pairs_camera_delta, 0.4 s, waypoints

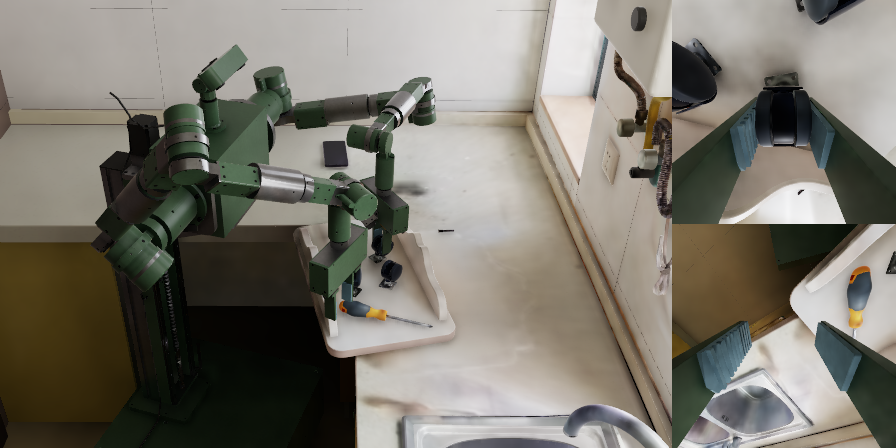R 6 164 1635, 0 83 56, 50 -48 71, 59. L 112 50 1971, 0 83 56, -49 -49 72, 34. Camera 1226, 0 -83 -56

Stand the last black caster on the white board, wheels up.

R: position x=+0 y=+0 z=+0 grip=-1 | L: position x=+0 y=+9 z=+6 rotation rx=+0.0 ry=+0.0 rz=+0.1 grip=+20
